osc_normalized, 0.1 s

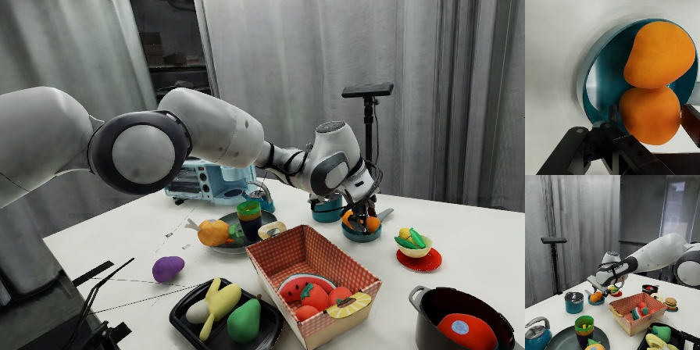R 851 -188 38, 36 -8 -93, 93 5 36, 63. Camera 186 -465 464, 66 68 -31, 67 -72 -16

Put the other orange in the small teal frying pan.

[0.000, 0.000, 0.000, 0.000, 0.000, 0.000, -0.43]
